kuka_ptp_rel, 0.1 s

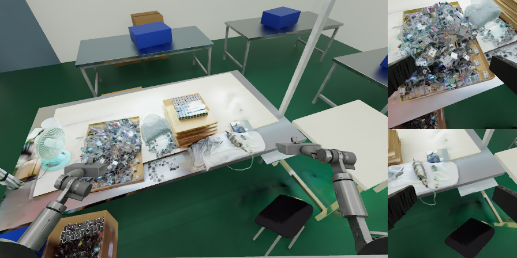R joints 107 -68 -71 -78 13 53 -9, 704 -510 347, 73 0 -68, 1 -100 1, 96. L joints 82 80 -93 -80 13 44 -18, 639 538 289, 73 2 -68, -1 -100 -4, 96. Torso joints 408. Base. Camera 62 1 1160, 69 0 -72, -1 -100 -1

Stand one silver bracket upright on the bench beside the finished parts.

SET_base({forward 5.0, left -0.9, turn_left -0.40})
